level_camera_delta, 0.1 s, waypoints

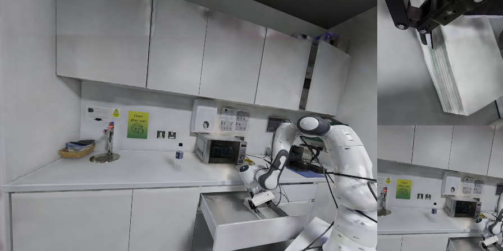R 600 614 776, 52 85 -2, 85 -52 0, 87. Camera 466, 1 10 100, 99 -11 0

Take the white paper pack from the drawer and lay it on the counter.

R527496494502484500501
